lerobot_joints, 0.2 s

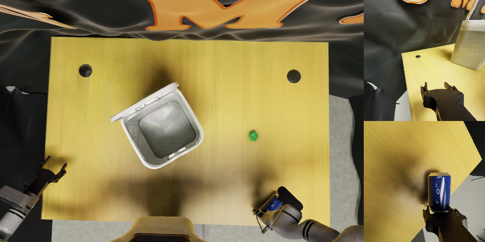R joints -148 -43 -4 -118 -113 -38 -83, 19 -387 38, -30 -5 -95, -67 -70 24, 62. L joints 15 -112 24 80 106 100 -92, 232 424 112, 75 -31 -59, -39 -92 -1, 64. Camera 351 -59 1134, 5 0 -100, 2 -100 0
{"right_j1.pos": -147.8, "right_j2.pos": -42.9, "right_j3.pos": -4.4, "right_j4.pos": -118.3, "right_j5.pos": -112.8, "right_j6.pos": -38.2, "right_j7.pos": -82.8, "right_grip.pos": 97, "left_j1.pos": 15.2, "left_j2.pos": -112.4, "left_j3.pos": 23.7, "left_j4.pos": 80.2, "left_j5.pos": 106.2, "left_j6.pos": 100.5, "left_j7.pos": -92.0, "left_grip.pos": 100}

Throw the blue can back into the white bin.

{"right_j1.pos": -148.0, "right_j2.pos": -42.8, "right_j3.pos": -4.5, "right_j4.pos": -118.2, "right_j5.pos": -112.6, "right_j6.pos": -37.9, "right_j7.pos": -82.9, "right_grip.pos": 77, "left_j1.pos": 15.2, "left_j2.pos": -112.4, "left_j3.pos": 23.7, "left_j4.pos": 80.2, "left_j5.pos": 106.2, "left_j6.pos": 100.5, "left_j7.pos": -92.0, "left_grip.pos": 100}
